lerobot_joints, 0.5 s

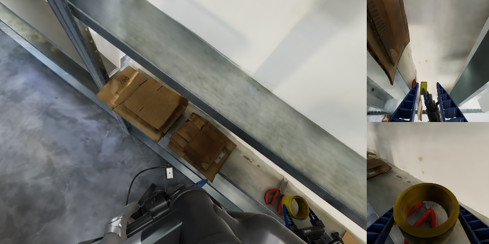R joints 32 -30 -12 -119 71 -48 3, 292 -209 66, 70 65 -29, 68 -73 0, 92. L joints 63 35 -19 -113 -3 -56 -6, 124 178 102, 91 -41 0, 0 0 100, 32. Camera 8 333 735, 38 8 -92, 59 -79 18
{"right_j1.pos": 31.7, "right_j2.pos": -29.7, "right_j3.pos": -12.3, "right_j4.pos": -118.5, "right_j5.pos": 71.3, "right_j6.pos": -47.8, "right_j7.pos": 3.3, "right_grip.pos": 91, "left_j1.pos": 63.1, "left_j2.pos": 34.7, "left_j3.pos": -19.4, "left_j4.pos": -113.3, "left_j5.pos": -3.4, "left_j6.pos": -56.5, "left_j7.pos": -6.4, "left_grip.pos": 31}

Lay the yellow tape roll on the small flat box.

{"right_j1.pos": 33.7, "right_j2.pos": -25.2, "right_j3.pos": -27.6, "right_j4.pos": -107.0, "right_j5.pos": 63.1, "right_j6.pos": -49.1, "right_j7.pos": -0.1, "right_grip.pos": 51, "left_j1.pos": 63.1, "left_j2.pos": 34.7, "left_j3.pos": -19.4, "left_j4.pos": -113.3, "left_j5.pos": -3.4, "left_j6.pos": -56.5, "left_j7.pos": -6.4, "left_grip.pos": 32}
